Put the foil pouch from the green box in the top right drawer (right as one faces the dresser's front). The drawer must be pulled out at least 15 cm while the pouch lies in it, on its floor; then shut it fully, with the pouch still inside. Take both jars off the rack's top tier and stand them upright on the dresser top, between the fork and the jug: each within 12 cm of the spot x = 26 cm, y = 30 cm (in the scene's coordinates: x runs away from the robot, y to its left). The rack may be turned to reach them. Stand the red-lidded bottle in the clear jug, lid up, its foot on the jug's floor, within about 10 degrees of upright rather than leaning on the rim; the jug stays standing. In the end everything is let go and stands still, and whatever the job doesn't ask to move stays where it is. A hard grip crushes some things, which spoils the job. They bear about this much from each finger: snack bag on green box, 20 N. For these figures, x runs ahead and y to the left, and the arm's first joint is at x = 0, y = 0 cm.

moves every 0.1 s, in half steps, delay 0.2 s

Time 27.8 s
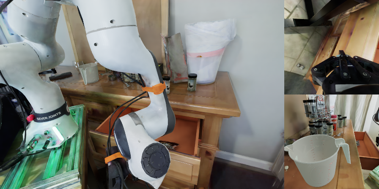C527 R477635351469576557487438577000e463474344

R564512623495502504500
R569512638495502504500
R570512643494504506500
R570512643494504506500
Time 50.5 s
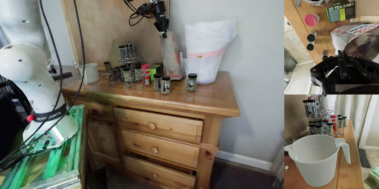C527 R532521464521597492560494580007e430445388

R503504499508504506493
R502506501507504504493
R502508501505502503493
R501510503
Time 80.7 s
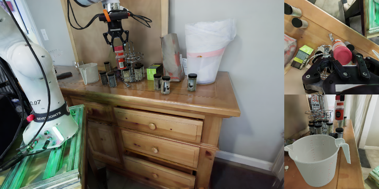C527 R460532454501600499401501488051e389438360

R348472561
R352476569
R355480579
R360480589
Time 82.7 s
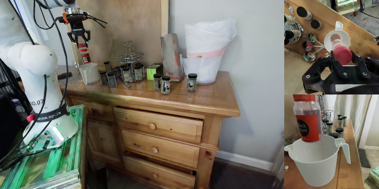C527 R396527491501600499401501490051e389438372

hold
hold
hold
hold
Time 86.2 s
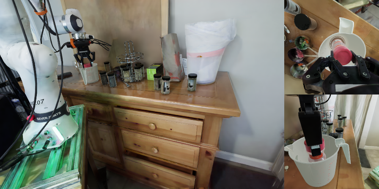C527 R396562490501600499400501490051e397439385

R498502496
R498502496
R498502496
R497502498
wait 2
R497502498498498499518
R497502498498498499518
R497490498498498499518
R499476502500498500512
R499446509
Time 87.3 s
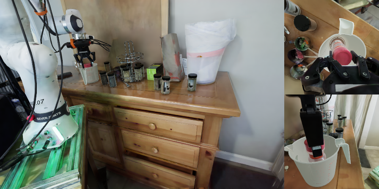C527 R396562489501600498400501490062e397438385

R499420512
R499388512
R500366514
R503362514
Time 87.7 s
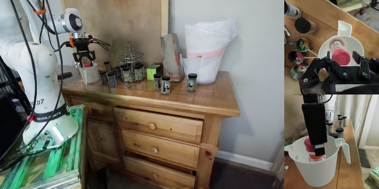C527 R396558488501600497400500491070e395438382

R501368513
R501392513
R499412512
R499440512
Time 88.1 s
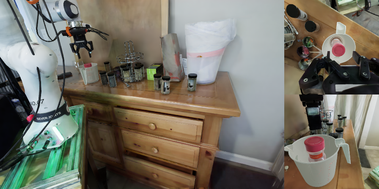C527 R396542489502600498400502491070e391438375

R499458512
R498470513
R498474513
R497478512
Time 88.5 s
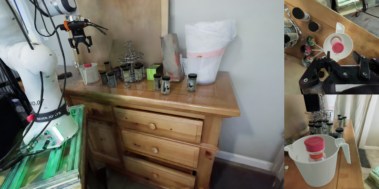C527 R397537489502600498400502491070e389438373

R496484509
R497494505
hold
R499504502
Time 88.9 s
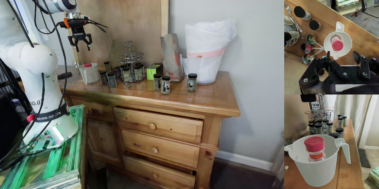C527 R396534490501600499401501490070e390438373

R499506502
R499504502
R502502501
R502500501
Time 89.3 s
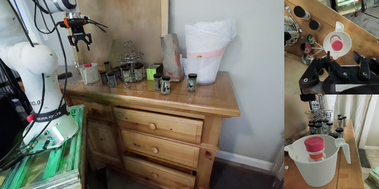C527 R396534490501600498401501489070e390438373

hold
hold
hold
hold
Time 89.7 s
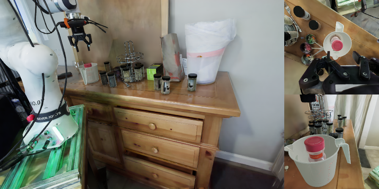C527 R396534490501600498401500489070e390438373

hold
hold
hold
hold
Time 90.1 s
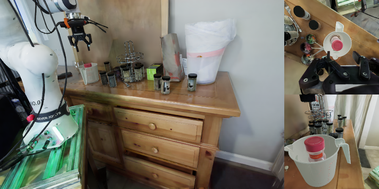C527 R396534490501600498401501489070e390438373

hold
hold
hold
hold
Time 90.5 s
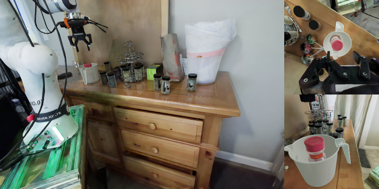C527 R396534490501600498401501489070e390438373

done
